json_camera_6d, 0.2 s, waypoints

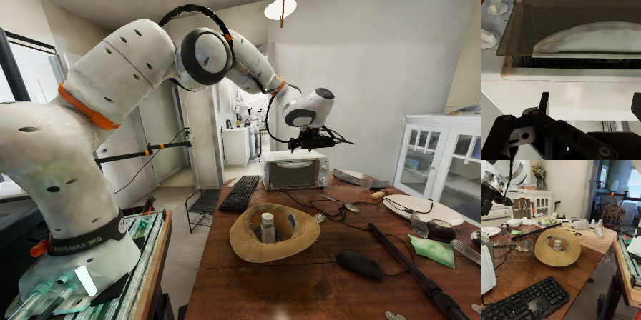R 322 -45 829, 7 56 83, -100 7 4, 89. Camera 458, -8 -96 -27
{"arm": {"position": [0.322, -0.045, 0.829], "rotation": [0.037, 0.827, -0.562, -0.997, 0.071, 0.039], "gripper": 0.089}}

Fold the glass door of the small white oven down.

{"arm": {"position": [0.318, -0.041, 0.837], "rotation": [0.036, 0.825, -0.564, -0.997, 0.071, 0.041], "gripper": 0.089}}
